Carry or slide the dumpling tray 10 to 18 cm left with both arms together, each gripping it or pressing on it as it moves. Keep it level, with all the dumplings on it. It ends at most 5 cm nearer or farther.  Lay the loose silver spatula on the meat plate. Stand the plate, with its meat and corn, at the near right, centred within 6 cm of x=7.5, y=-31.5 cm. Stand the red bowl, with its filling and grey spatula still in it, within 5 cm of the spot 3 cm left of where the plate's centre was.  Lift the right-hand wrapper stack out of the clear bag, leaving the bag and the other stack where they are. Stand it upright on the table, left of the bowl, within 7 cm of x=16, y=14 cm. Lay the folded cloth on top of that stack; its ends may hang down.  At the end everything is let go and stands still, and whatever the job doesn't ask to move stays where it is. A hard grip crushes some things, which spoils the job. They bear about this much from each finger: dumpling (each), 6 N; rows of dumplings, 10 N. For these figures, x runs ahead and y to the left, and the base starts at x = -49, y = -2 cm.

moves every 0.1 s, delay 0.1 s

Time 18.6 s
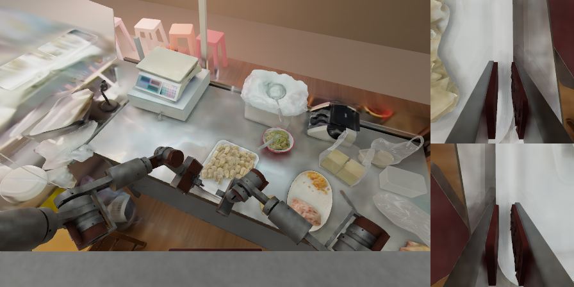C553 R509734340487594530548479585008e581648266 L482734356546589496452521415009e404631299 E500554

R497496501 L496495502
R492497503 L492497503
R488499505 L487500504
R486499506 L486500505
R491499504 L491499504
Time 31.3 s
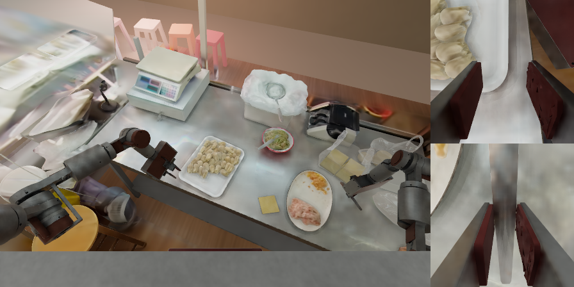C553 R651720339500600500597500526015e624645262 L453717365546589496452521415033e380627300 E500554

hold
R476505507500498500500e487502505
R423514521499495501500e458507515
R382514531500493501500e436507522
R398506527501494500500e445503517
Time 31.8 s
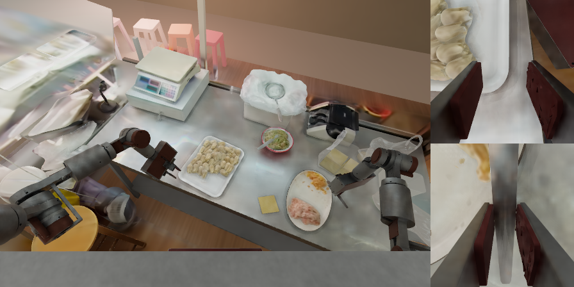C553 R625725346499600499595501531015e615646265 L453717365546589496452521415033e379627300 E500554

R453501513501497500500e475500508
R491499504
hold
hold
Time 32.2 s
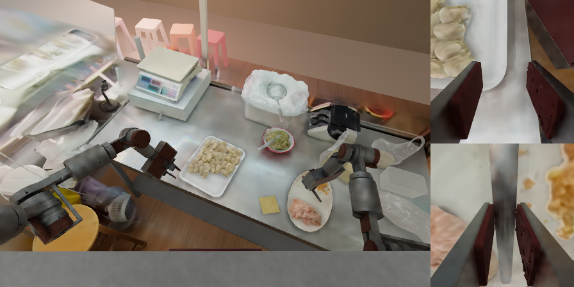C553 R612725349499600500594501534015e605647268 L453717365546589496452521415033e380627300 E500554

hold
R501506499
R501512499499499500500
R501512499
R501511500
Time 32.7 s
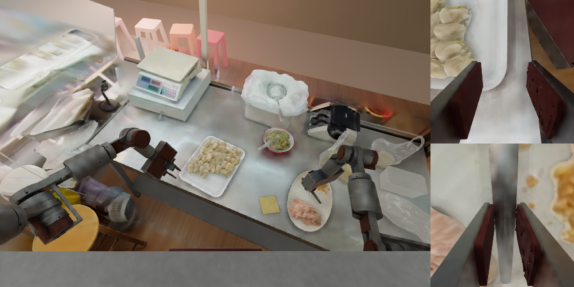C553 R612728349499600499594501534015e605647268 L453717365546589496452521415033e380627300 E500554

R500512500
R500511500
R500509500
R500507500
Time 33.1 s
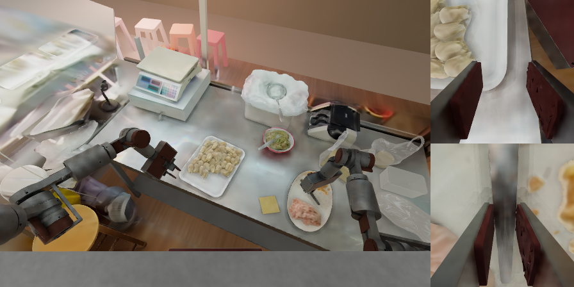C553 R613733349499600499594501534015e605646269 L453717365546589496452521415033e380627300 E500554

R500503500500500500514
R500501500500500500514
R500500500500500500506
hold
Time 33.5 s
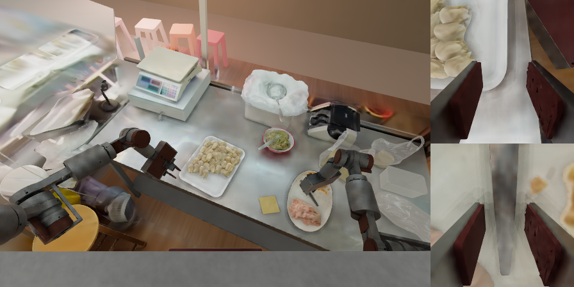C553 R613734349499600499594501534029e605646269 L453717365546589496452521415033e380627300 E500554

hold
hold
R498489501500498500540
R496478501500495500540
R489480501500489500524
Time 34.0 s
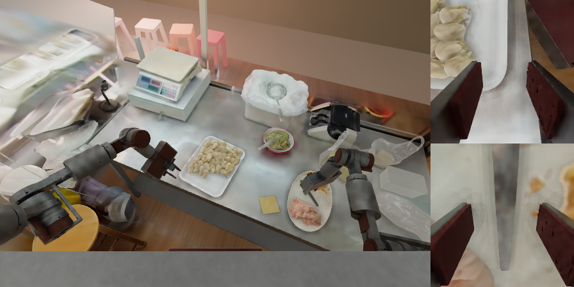C553 R612730349500600499593501537068e605646269 L453717365546589496452521415033e380627300 E500554

R483485502500484500500
R481487503500483500500
R481486503500482500500
R481486503500482500500
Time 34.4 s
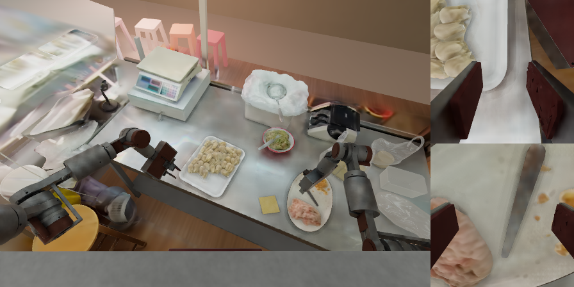C553 R605724350500600499580500560070e604646269 L453717365546589496452521415033e380627300 E500554

R481486503500483500500
R481486503500482500500
R481487502500482500500
R483488502500485500500
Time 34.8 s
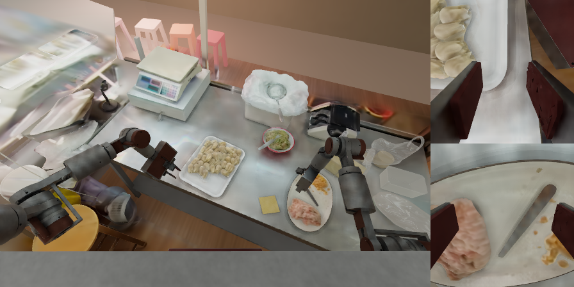C553 R598718351501600499561500579070e603646271 L453717365546589496452521415033e380627300 E500554

R485489502500487501500
R492494502500493501500
R498499501
hold
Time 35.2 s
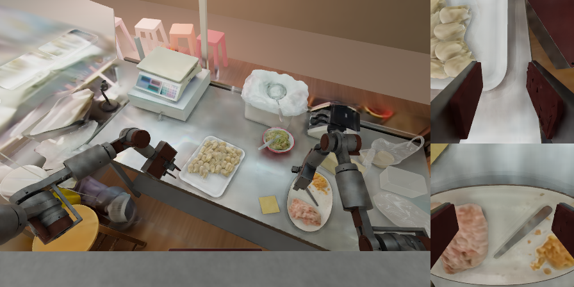C553 R594715352500600499552501586070e603646272 L453717365546589496452521415033e380627300 E500554

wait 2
R496504500500499500500
R492508500
R490510500500499500500
R492507500
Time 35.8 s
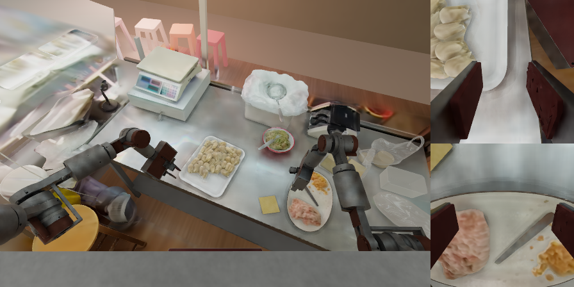C553 R591718352499600499551501586070e601646272 L453717365546589496452521415033e380627300 E500554

R493507501500499500500
R492509501
R490510501501499500500
R491508501
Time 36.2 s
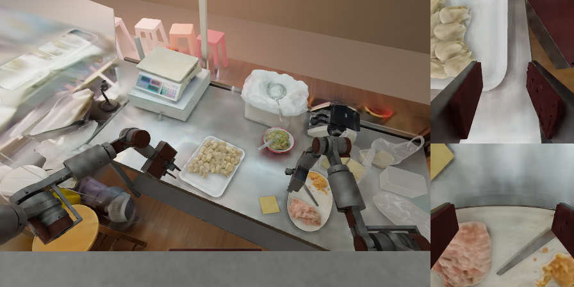C553 R587721353499600500549500587070e599646272 L453717365546589496452521415033e380627300 E500554

R493509500500499500500
R494511500
R493512501500499500500
R494509501
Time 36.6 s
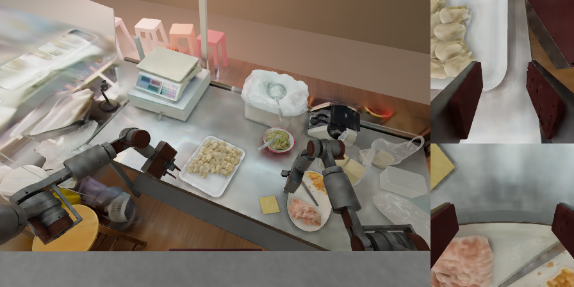C553 R584726353499600500548500587070e598646272 L453717365546589496452521415033e380627300 E500554

R497510500
R500513500
R500514500
R500511500
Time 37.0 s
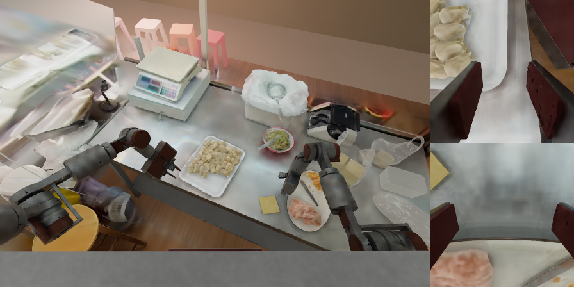C553 R584731353499600500548500588070e597646272 L453717365546589496452521415033e380627300 E500554

R504507497
R508505496
R510503493
R511501491
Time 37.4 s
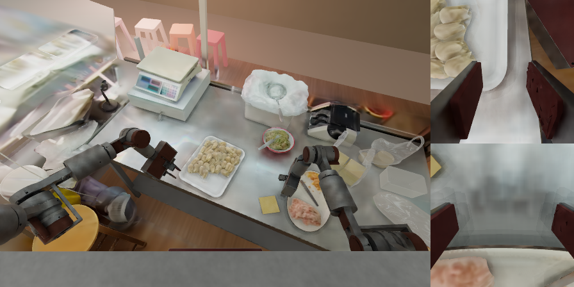C553 R585733352500600500548500588070e597646271 L453717365546589496452521415033e380627300 E500554

R511500489
R509500491
R510501491
R511501490
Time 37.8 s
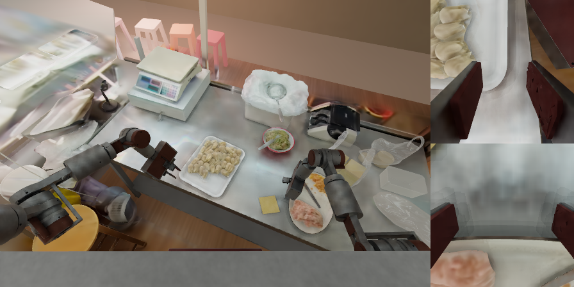C553 R589733348499600500548500588071e600648267 L453717365546589496452521415033e380627300 E500554

R512501490
R511500490
R512500491
R513500491
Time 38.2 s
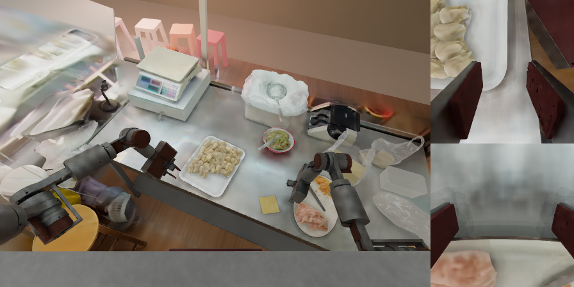C553 R593733344499600500548500588071e603649263 L453717365546589496452521415033e380627300 E500554

R513500492
R512501492
R513501492
R514500492
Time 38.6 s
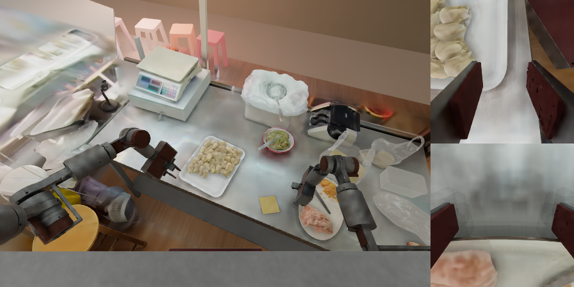C553 R598734341499600500548500588071e606649260 L453717365546589496452521415033e380627300 E500554

R514500492
R513500493
R513500493
R514500493
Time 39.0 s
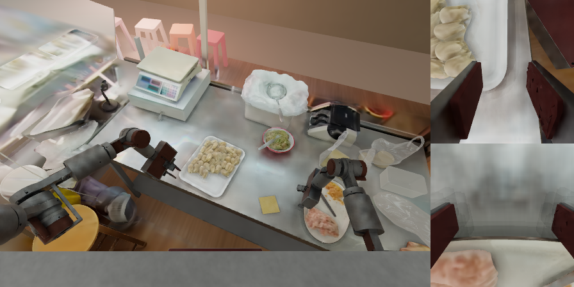C553 R603733338499600500548500588071e609650257 L453717365546589496452521415033e380627300 E500554

R514501493
R513500494
R513500494
R514500494
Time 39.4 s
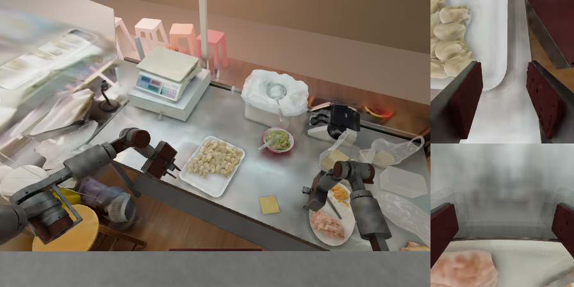C553 R609734336499600500548500588071e613650254 L453717365546589496452521415033e380627300 E500554

R514500493
R514500494
R514501494
R514500494
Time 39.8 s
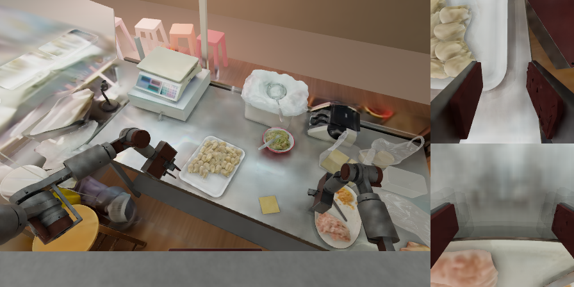C553 R614734334499600500548500588071e616650252 L453717365546589496452521415033e380627300 E500554

R513500493
R513500493
R513500493
R514500493
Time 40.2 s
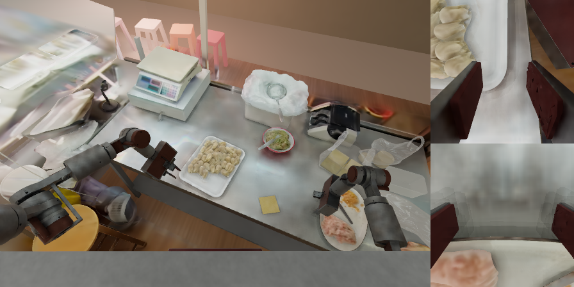C553 R619734331499600500548500588071e619650250 L453717365546589496452521415033e380627300 E500554

R514500493
R511500494
R507500496
R504500497
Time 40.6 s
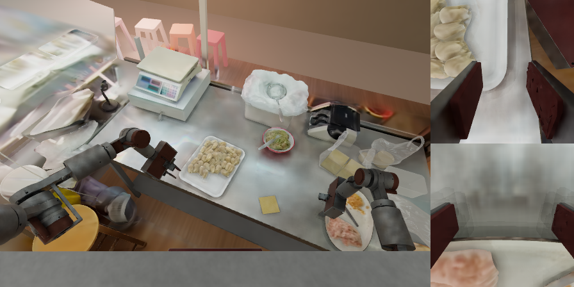C553 R624734329499600500548501588071e621649248 L453717365546589496452521415033e380627300 E500554

R503500498
R503500498
R498493501
R493486504
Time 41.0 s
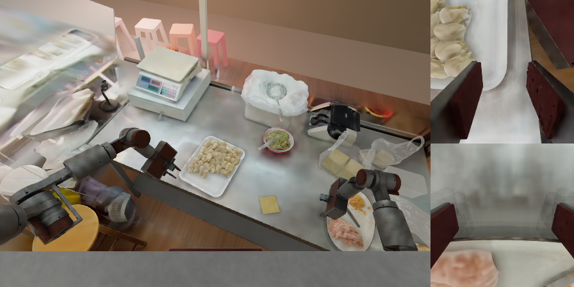C553 R624733328499600500548500588071e622649247 L453717365546589496452521415033e380627300 E500554

R494476504500501500494
R497468502500501500494
R499472501500500500488
R500478500500500500488
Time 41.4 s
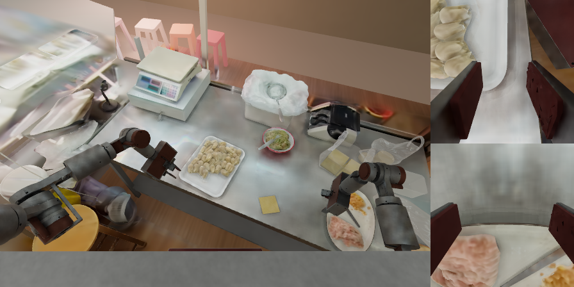C553 R623722329500600500548500588061e622649248 L453717365546589496452521415033e380627300 E500554

R500488500500500500488
R500497500500500500488
R500500500500500500488
R501500500500500500488
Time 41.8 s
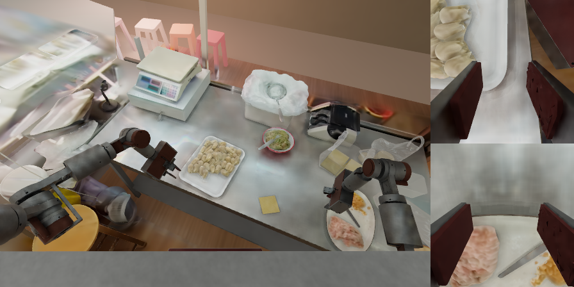C553 R623719330500600500548500588044e623649248 L453717365546589496452521415033e380627300 E500554

R500500500500500500488
R500500500500500500488
R500500500500500500491
hold
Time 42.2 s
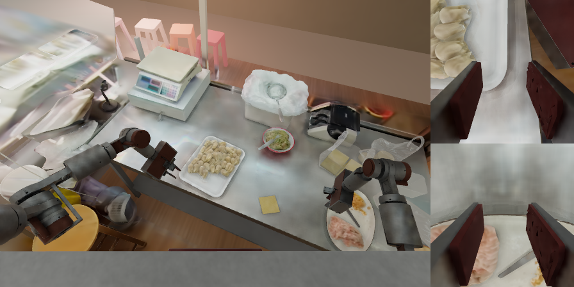C553 R623719330500600500548500588029e623649248 L453717365546589496452521415033e380627300 E500554

hold
hold
hold
R500499503501502500500e499500501
R500497512503507501500e495500505
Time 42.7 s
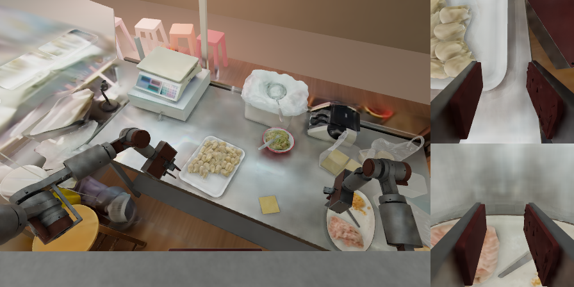C553 R623719330500600500549500587027e622649249 L453717365546589496452521415033e380627300 E500554

R500494523505513502500e489500510
R499491533507519504500e484500515
R499489542509524507500e480500520
R498487547510529509500e476499523
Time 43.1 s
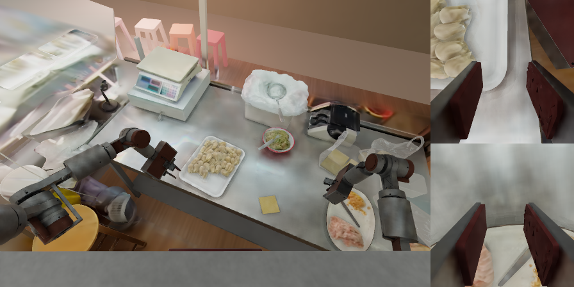C553 R623715343495599511571496570027e617649255 L453717365546589496452521415033e380627300 E500554

R498486549509533510500e473497526
R498487550509535512500e471495528
R497488550509537515500e469493529
R494490546507538517500e468491529
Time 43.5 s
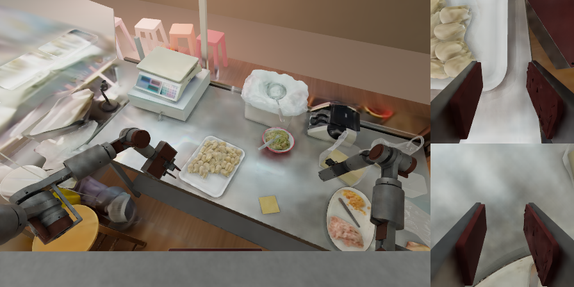C553 R623710364488595529597505524027e605647265 L453717365546589496452521415033e380627300 E500554

R491492543505537519500e468489529
R488496539504536520500e468487528
R484499535502535521500e468486526
R479501530501532521500e470485524
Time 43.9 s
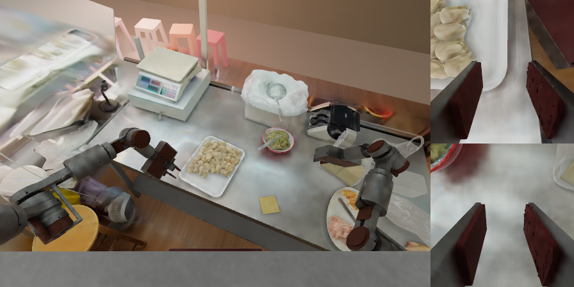C553 R619708380481589542590533471027e593642277 L453717365546589496452521415033e380627300 E500554

R475503527500530520500e472485521
R472504523499527519500e474485518
R472504519498523518500e478485516
R473504515497519516500e482487514
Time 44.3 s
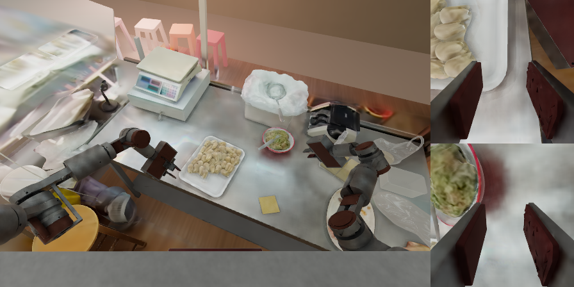C553 R609710390476583550558554438027e582636285 L453717365546589496452521415033e380627300 E500554

R476504512498514513500e485489511
R481503508499510510500e489492507
R489501504499506506500e493495504
R496500502e497498502
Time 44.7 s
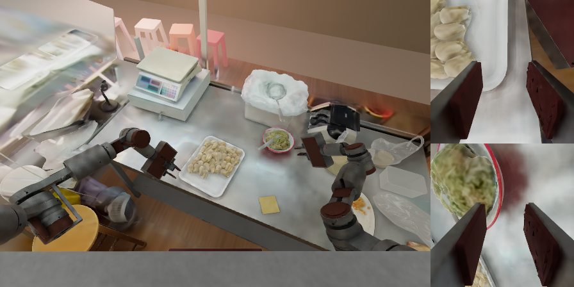C553 R601711394472581552539559429027e577633288 L453717365546589496452521415033e380627300 E500554

hold
hold
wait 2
R499505503
R498510506
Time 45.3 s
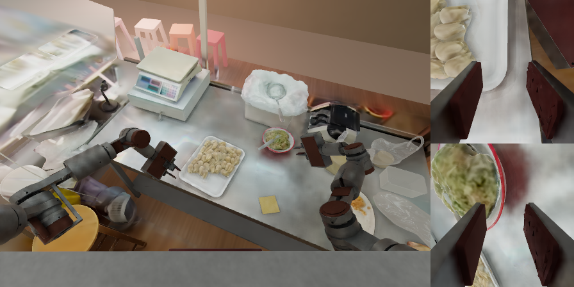C553 R600712394471580552538559429027e578632289 L453717365546589496452521415033e380627300 E500554

R498510506
R498509506
R497511507
R498511507
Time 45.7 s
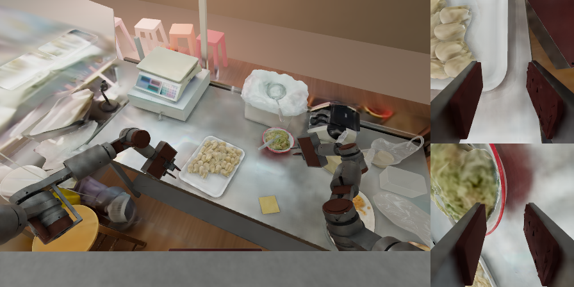C553 R598717397471580552538559429027e580632290 L453717365546589496452521415033e380627300 E500554

R498510507e512501501
R497511508e513501502
R498511507
R498510507
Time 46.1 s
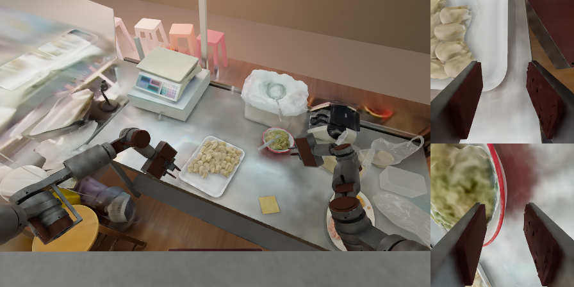C553 R597721400471580552538559429027e585631292 L453717365546589496452521415033e380627300 E500554

R497511507
R498509506
R499506504
R499504503
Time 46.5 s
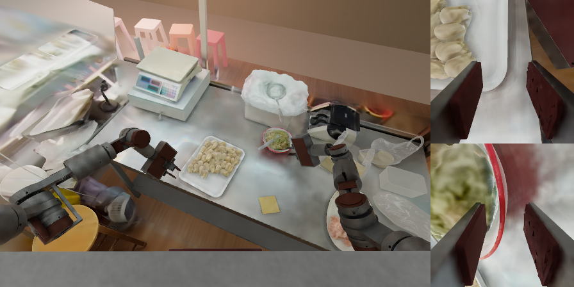C553 R596725403471580552538559429027e589630294 L453717365546589496452521415033e380627300 E500554

R499504503
R499504503
R500502502500500499473
R501500500500500499473
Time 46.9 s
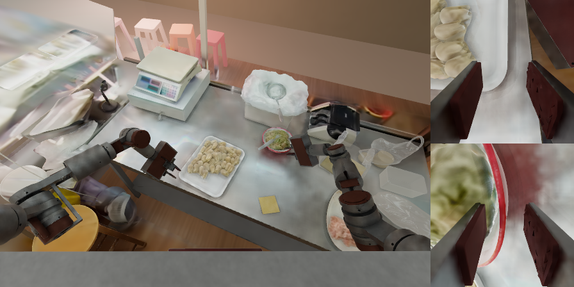C553 R596726404471580552538559429010e591630295 L453717365546589496452521415033e380627300 E500554

R500500499500500500491
hold
hold
hold
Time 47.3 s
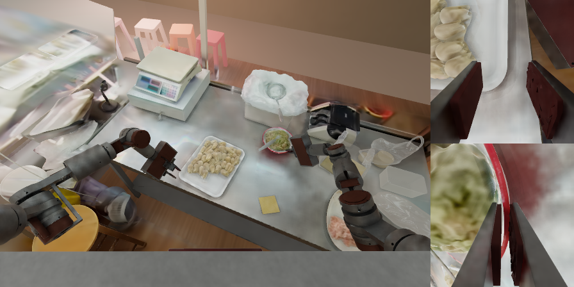C553 R596727404472581552538559429004e589630294 L453717365546589496452521415033e380627300 E500554

R501492497
R503484495
R507474484
R510467473
R507467463
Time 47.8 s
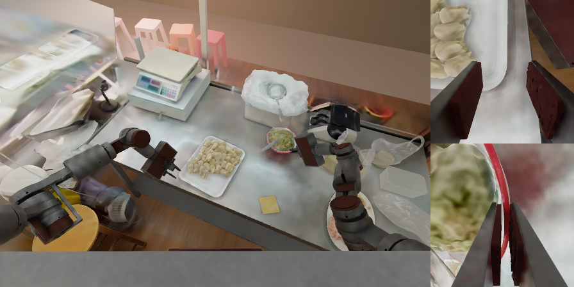C553 R601717397472581552539558429005e582633289 L453717365546589496452521415033e380627300 E500554

R505469458
R503474464e485515470
R503480470e494514473
R501489484
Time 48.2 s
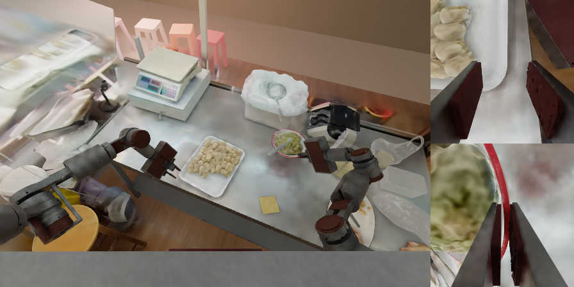C553 R602706381472581551539558429005e574637280 L453717365546589496452521415033e380627300 E500554

R500497496
hold
hold
hold
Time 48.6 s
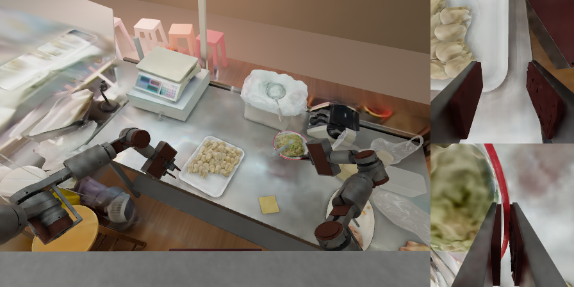C553 R602706380472581551539558429005e573640275 L453717365546589496452521415033e380627300 E500554

R503504493e501503494
R508516472499501500497e503513475
R515529445499502500497e505522451
R519534423e507526431
R518532410e508523418
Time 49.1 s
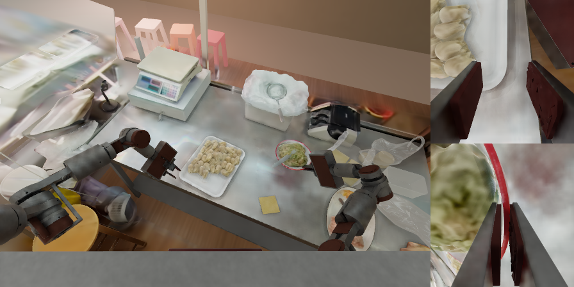C553 R607715361473581552537559428005e575645259 L453717365546589496452521415033e380627300 E500554

R514524408e509516413
R509515415e508508418
R504507431500498500497e506501434
R501502457e504498459
